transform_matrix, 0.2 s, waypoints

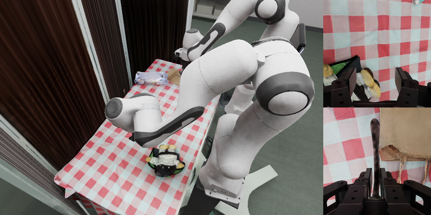R 397 -296 114, 3 3 -100, -20 -98 -4, 10. L 375 274 202, -2 -42 -91, -4 -91 42, 48. Camera 66 684 934, 31 -59 -75, -89 -46 0
right matrix: 0.980 -0.197 0.030 0.397 -0.198 -0.980 0.030 -0.296 0.023 -0.036 -0.999 0.114; gripper: 0.010
left matrix: 0.999 -0.040 -0.016 0.375 -0.043 -0.905 -0.423 0.274 0.002 0.423 -0.906 0.202; gripper: 0.048

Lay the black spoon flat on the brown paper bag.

right matrix: 0.974 -0.227 -0.003 0.437 -0.227 -0.974 -0.001 -0.362 -0.003 0.002 -1.000 0.104; gripper: 0.000
left matrix: 0.999 -0.039 -0.012 0.375 -0.040 -0.903 -0.427 0.274 0.005 0.428 -0.904 0.202
